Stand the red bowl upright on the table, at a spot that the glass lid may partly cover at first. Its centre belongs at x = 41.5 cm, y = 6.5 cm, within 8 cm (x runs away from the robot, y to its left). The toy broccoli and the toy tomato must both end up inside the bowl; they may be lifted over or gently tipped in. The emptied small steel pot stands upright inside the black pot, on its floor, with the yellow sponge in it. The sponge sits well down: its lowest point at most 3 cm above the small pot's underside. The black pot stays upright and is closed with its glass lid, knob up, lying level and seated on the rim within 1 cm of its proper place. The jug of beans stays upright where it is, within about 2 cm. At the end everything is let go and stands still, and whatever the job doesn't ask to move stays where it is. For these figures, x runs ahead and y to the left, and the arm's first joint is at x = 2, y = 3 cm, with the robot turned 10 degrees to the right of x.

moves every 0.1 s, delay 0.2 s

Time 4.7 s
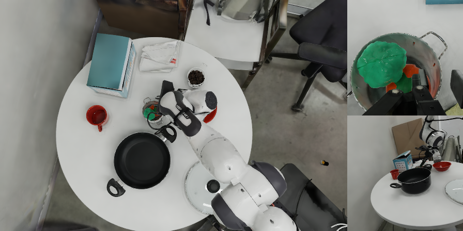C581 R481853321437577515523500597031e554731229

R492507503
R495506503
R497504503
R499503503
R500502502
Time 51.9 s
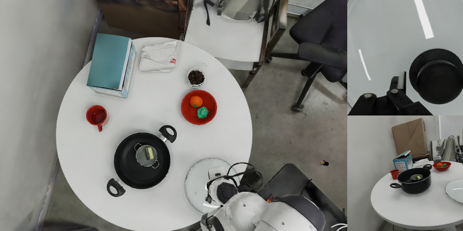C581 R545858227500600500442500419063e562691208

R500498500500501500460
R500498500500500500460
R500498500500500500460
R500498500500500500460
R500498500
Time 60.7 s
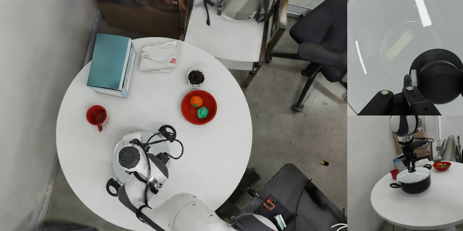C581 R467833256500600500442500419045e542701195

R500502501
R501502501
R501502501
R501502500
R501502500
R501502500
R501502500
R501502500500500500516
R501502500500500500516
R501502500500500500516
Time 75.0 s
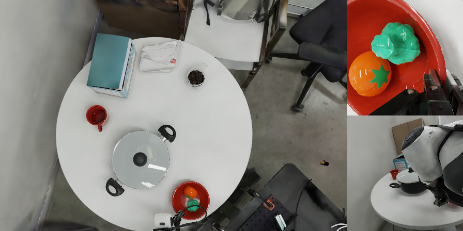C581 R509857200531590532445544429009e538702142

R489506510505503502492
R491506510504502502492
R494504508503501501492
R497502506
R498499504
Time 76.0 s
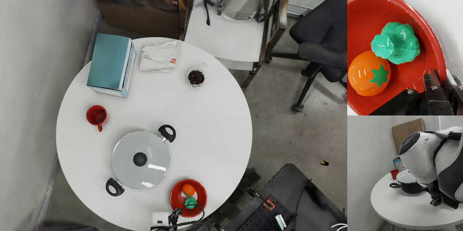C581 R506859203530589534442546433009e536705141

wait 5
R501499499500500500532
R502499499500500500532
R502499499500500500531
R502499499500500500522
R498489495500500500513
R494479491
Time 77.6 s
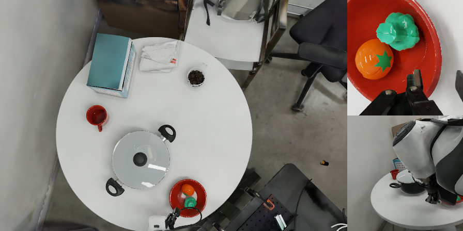C581 R501852201528589537443546432040e540701138

R498455484498503498500
R499457485498503498500
R499459485498502499500
R501471488498502499500
R503482491498502498500
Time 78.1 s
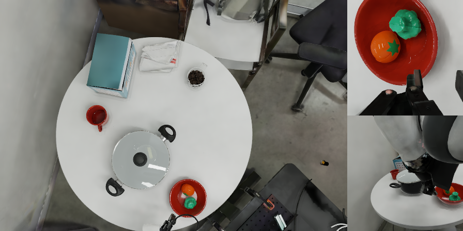C581 R498836197528589536443546432040e549691138

R505491495499502498500
R505496497
R504497498
R503497498
R502497498
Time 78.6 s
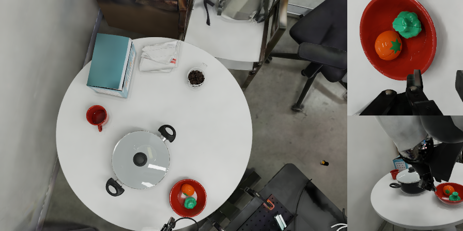C581 R498831195528589535442545432040e554687140

R500497498
R499497499
R498498499
R498499500
R498500501
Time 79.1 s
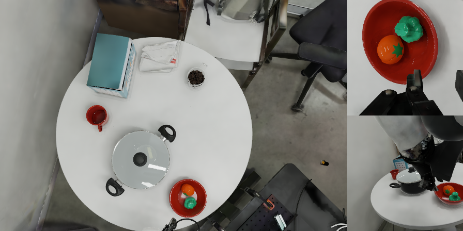C581 R499830194530589535442546433040e554686140

R498500501
R498500501
hold
hold
hold
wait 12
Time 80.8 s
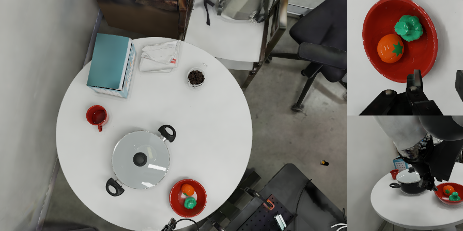C581 R498830194530589535442546433040e554686140

done
